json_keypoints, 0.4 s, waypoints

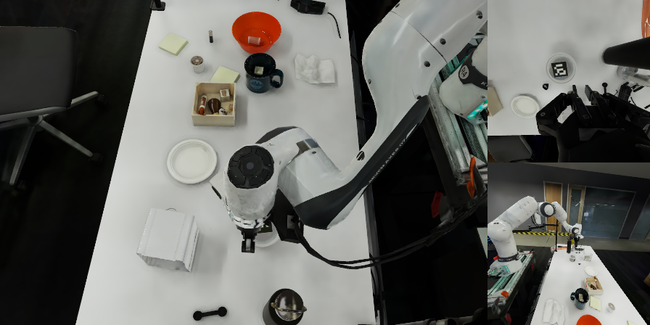R 631 353 184, -1 0 -100, 12 99 0, 27. Camera 659 591 1012, -3 -45 -89, -100 6 0
{"arm": {"points": [632.2, 352.3, 303.5, 628.5, 329.4, 183.4, 634.3, 376.0, 183.6]}}

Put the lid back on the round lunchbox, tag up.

{"done": true}
